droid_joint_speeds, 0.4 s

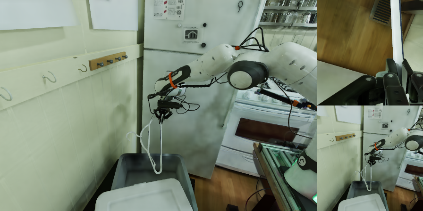R joints -12 62 -22 -73 38 129 22, 662 -322 -175, 8 14 -99, 94 32 12, 10. Camera 484 542 395, 20 -87 -45, -96 -26 6

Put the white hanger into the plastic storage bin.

[0.15, 0.03, -0.01, -0.23, -0.02, 0.18, 0.08, 1.00]
